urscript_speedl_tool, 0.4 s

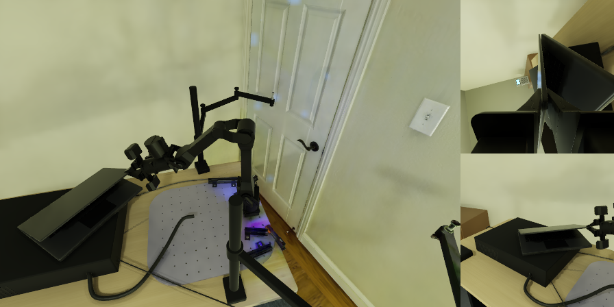R -391 598 631, -94 34 8, 33 93 -18, 4. Camera 771, 0 63 78, 100 0 0

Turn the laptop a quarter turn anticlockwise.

speedl(in_tool([0.027, -0.012, 0.028, -0.02, 0.06, -0.05]), a=5)
rq_move(255)
